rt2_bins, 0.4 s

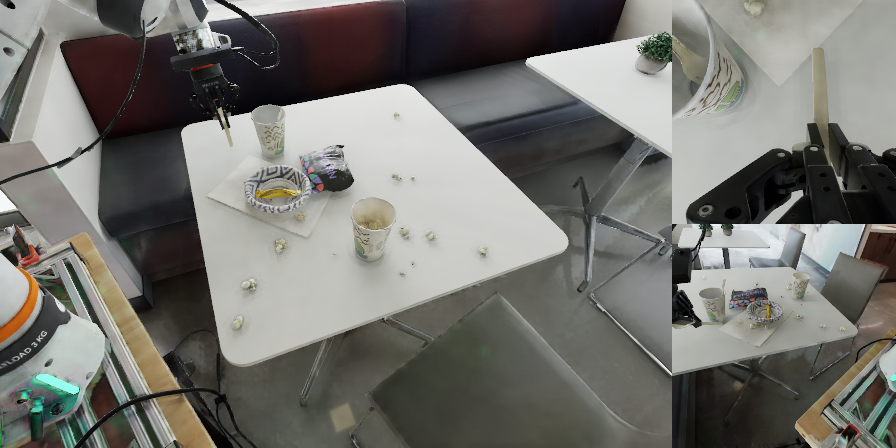R 506 379 75, -4 -40 -91, -92 37 -12, 11. Camera 173 -435 624, 44 49 -75, 75 -66 1

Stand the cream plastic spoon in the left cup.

0 132 124 157 151 94 84 255
